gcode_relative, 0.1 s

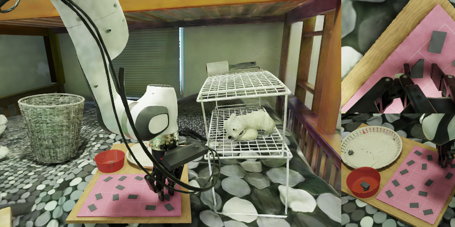R 526 31 33, -1 -1 -100, -99 -13 1, 36. Camera 225 -512 488, 50 82 -29, 85 -53 -4

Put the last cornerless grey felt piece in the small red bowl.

G91 G1 X-0.2 Y0.1 Z0.4 A0.0 B0.0 C0.0 S35.8
